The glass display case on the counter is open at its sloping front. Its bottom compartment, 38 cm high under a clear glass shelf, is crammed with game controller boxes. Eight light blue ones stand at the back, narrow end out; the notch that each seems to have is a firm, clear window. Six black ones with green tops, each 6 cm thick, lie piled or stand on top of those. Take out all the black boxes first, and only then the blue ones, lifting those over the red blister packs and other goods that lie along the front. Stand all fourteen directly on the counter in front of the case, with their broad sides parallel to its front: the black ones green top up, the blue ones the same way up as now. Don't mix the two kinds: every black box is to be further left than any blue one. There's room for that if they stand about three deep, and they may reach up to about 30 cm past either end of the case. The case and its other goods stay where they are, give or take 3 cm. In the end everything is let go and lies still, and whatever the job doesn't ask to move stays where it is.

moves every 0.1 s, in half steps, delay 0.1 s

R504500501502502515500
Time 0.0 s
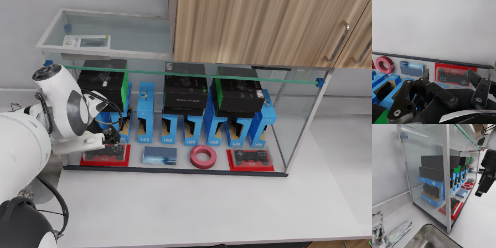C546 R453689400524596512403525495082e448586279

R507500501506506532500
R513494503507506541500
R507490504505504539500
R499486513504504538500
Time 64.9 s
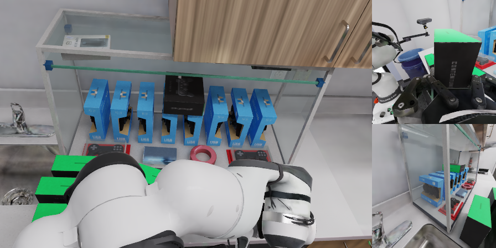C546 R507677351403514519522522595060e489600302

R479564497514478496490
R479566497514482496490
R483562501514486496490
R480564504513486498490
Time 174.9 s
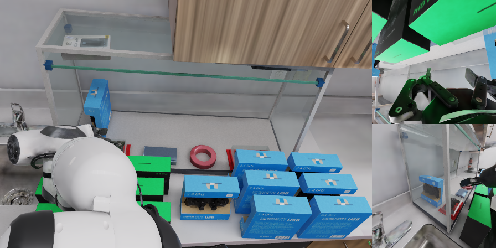C546 R459687418550556566419502559074e484595286

R450492541497464503500
R449490540496464502500
R449486540495464503500
R451484540495464503500e525518523
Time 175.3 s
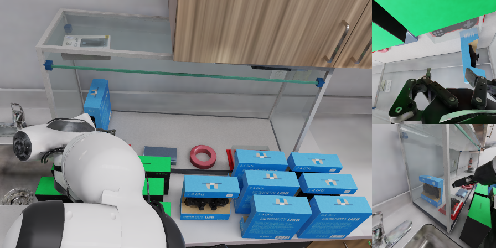C546 R448685426530559575407503536074e486596289

R457486537495466503500e527518524
R465488531495470503500
R472490526496476502500
R484494515499488501500
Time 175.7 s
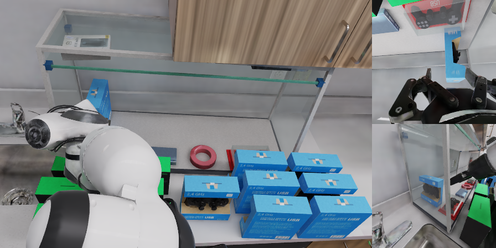C546 R440682433511562577401502513074e489598293

R488496513499492501500
R487498512499490501500
R488494516497490503500
R491498513499492501500
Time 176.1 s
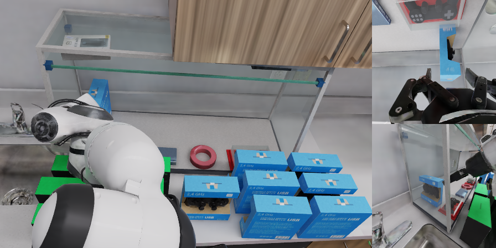C546 R437681436505563577400501506074e490599296

R489498512497492500500
R489498512499492501500
R491496513499494501500
R492498509499494501500
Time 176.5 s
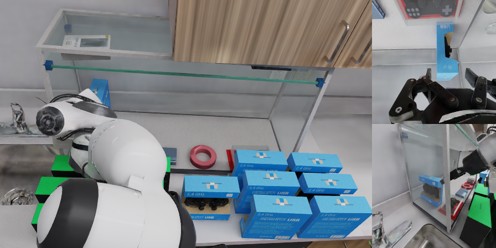C546 R436680439500564577400500500074e490600298

R493500505
hold
hold
hold
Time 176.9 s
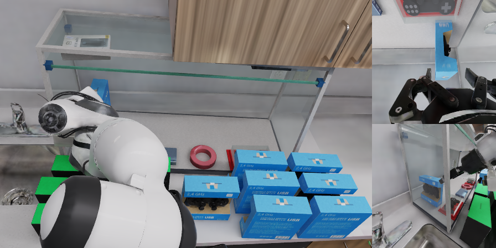C546 R435680440499564577400500498074e490600299

hold
hold
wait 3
R502516515
R503530532
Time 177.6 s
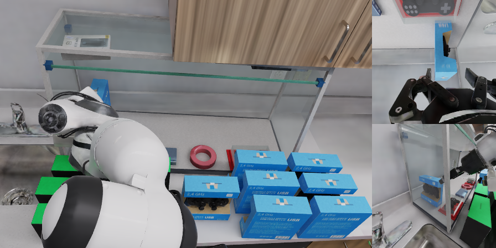C546 R435680440499565576400500498074e491601300

R500536545
R497530546
R499526537
R501522533
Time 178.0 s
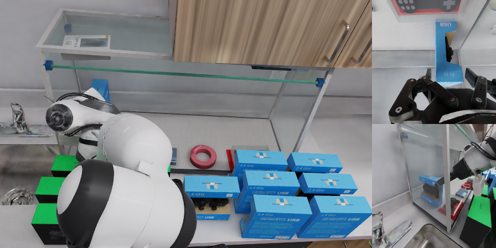C546 R435687448499565576400500498074e492605309

R501512520501500501460
R501504511501500501460
R500498503501500499460
R499496501501500499460
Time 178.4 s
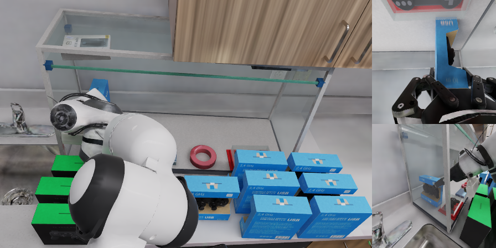C546 R435690451498565576400500498059e493608313

R511476499506504500460
R522456496510506501460
R533436489513506501460
R532434485511508502490
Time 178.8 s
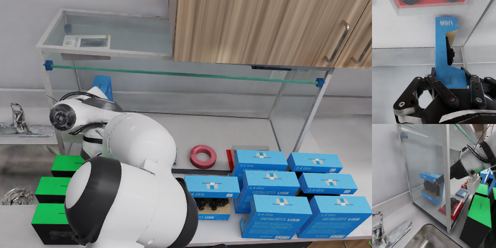C546 R438685451500562579400500501056e492606310

R519458490507504501490e485476468
R504484496
R496500499
R500496503
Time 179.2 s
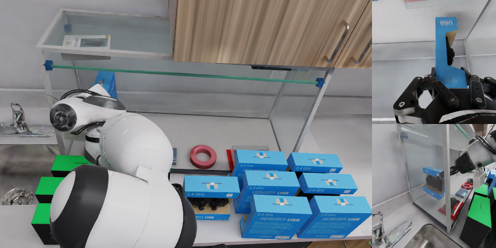C546 R441679449502559581400499503056e491602305

R502494504
R500494503
R499496501
hold
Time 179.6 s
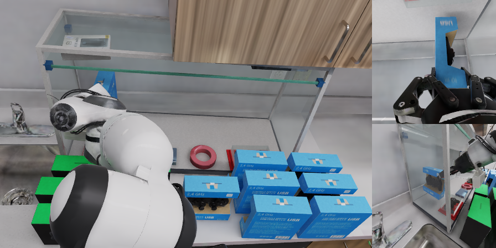C546 R441679449502559581400499503056e491602304

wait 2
R517474493503506500490
R532452488507510501490
R547442480508514499490
R545452476507516501490
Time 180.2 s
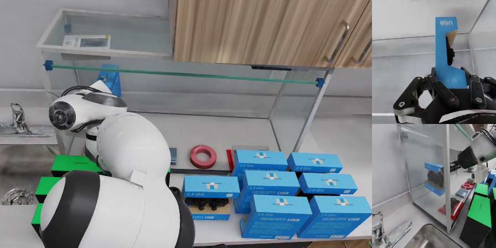C546 R445672448505555583400498507056e489600300

R549456474504520501490
R548458473504520501490
R552464468504522501490
R556468467503524503490
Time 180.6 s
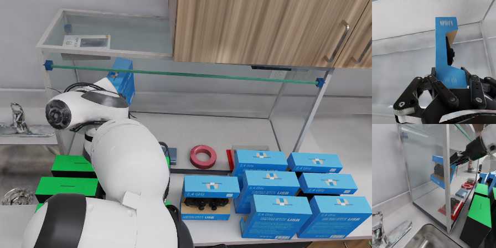C546 R456662444517552584402497521056e489598290

R559474464500526500490
R556476461500526500490
R554482460499528501490
R557482457499528501490
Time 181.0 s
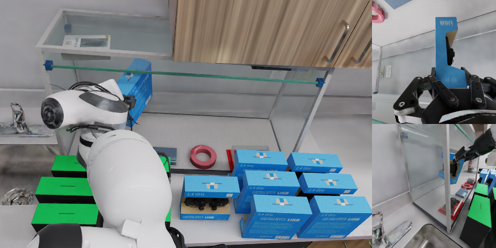C546 R468657437532551580408496539056e490597281

R557484457497528500490
R554486454497530500490
R554490451497530500490
R552490453497530500490
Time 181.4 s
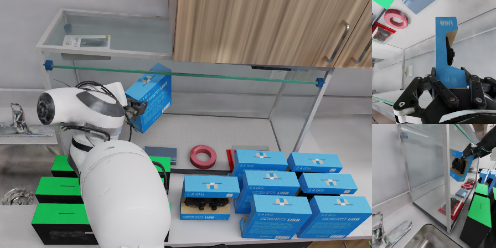C546 R480654429548552571419496558056e490598274

R554490451496530499490
R554490451496530499490
R551490449497532500490
R552492447496532499490
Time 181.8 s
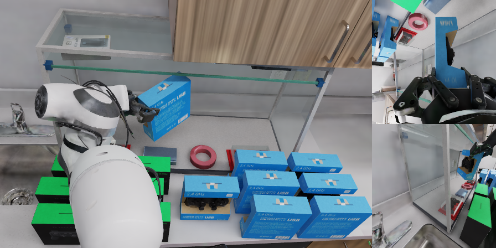C546 R491652419563552558434497575056e488597270

R550492446496532499490
R548490449497532497490e496498496
R551490452497532497490
R551490452498534496490
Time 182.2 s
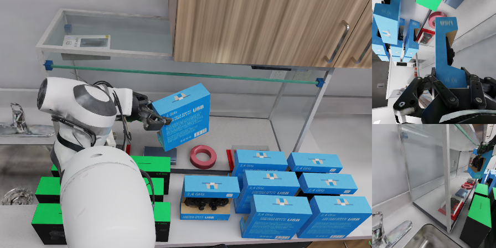C546 R503650409575552540454498589056e486596268

R551496452500536497490
R551504452497536497490
R544526462496532502490
R541542472498528506490
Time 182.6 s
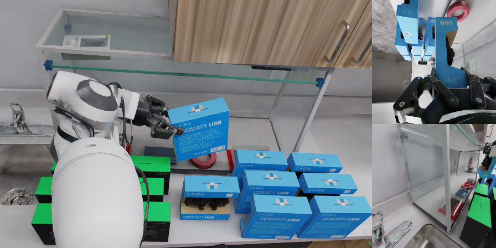C546 R513650399584551520478499597056e483594270

R529562485496520507490
R522566496495514509490
R516570503496508510490e498498536
R514568505496506510490e499498534
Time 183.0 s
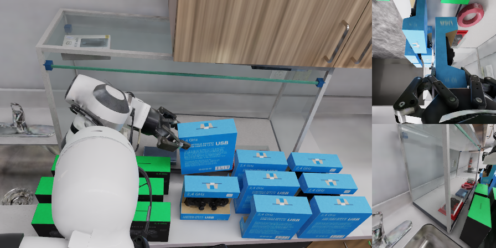C546 R519662396583555507491500600056e479592277

R510570504496506510490
R510570504498506509490
R506570505499504507490
R506568502499502507490
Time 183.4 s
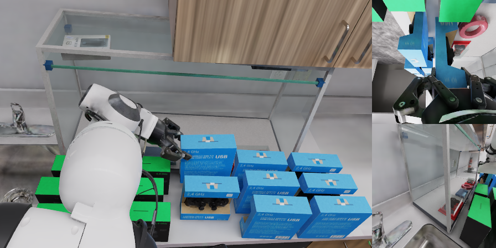C546 R522676398580560504495500600056e477591283

R506544500498502506490
R503536500
R501534499499502504490e497502519
R501542496e496502520
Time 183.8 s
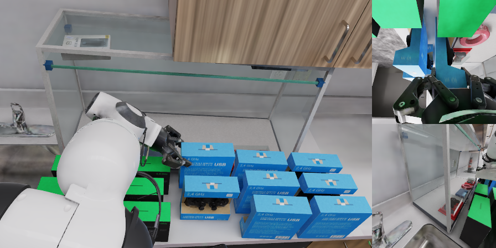C546 R522685398578563503496500600056e473590288

R501530499499502504490
R503522500
R499520499
R498518496
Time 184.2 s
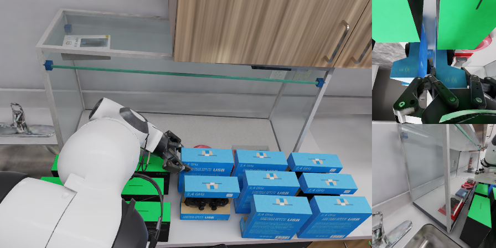C546 R523691398577564503497500600056e472590291

R500518497
R501518499
R500518497
R498512496
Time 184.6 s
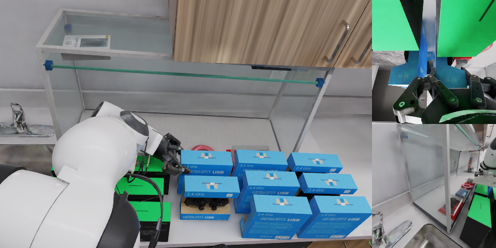C546 R523694398577564503497500600056e469590294

R501508496499502501518
R501506496499502501518
R500504497500500500518
R497504497499500501512
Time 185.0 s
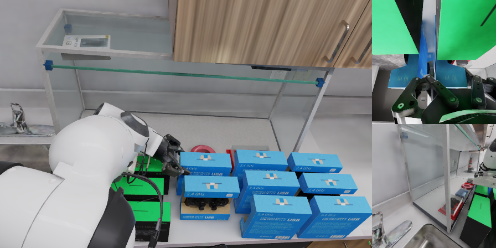C546 R523695398577564502497500600066e468590295

R500504494
R500504494
R500504497
hold
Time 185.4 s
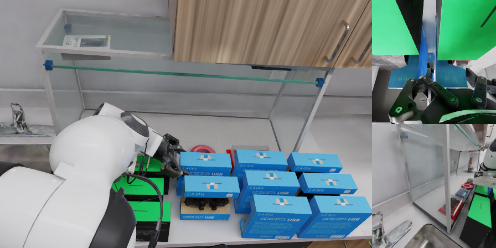C546 R523696398576565502497500600074e468590295

hold
hold
hold
R482484500
R463468499
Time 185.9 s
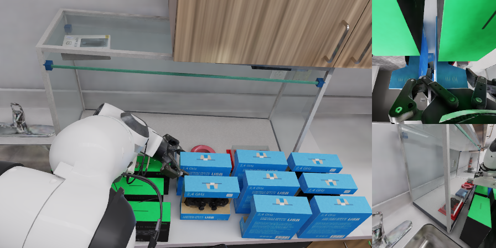C546 R522696398576565502497500600074e469590294

R453448496
R457442494
R464438495
R467436495
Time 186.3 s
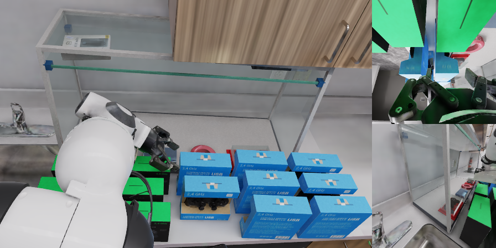C546 R513686398576565502497500600074e474591289

R477440496
R481442497
R491466498
R497488497
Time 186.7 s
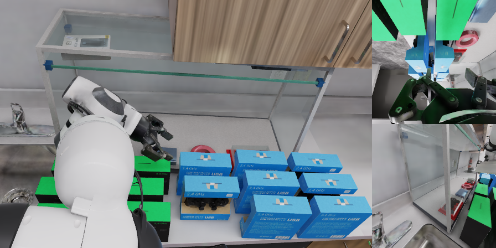C546 R508674398576565502497500600074e478591284

R503502497
hold
hold
hold
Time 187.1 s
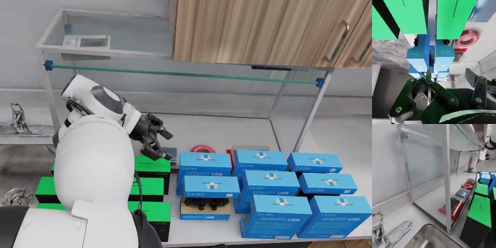C546 R508674397576565502497501600074e478592284

hold
hold
hold
hold
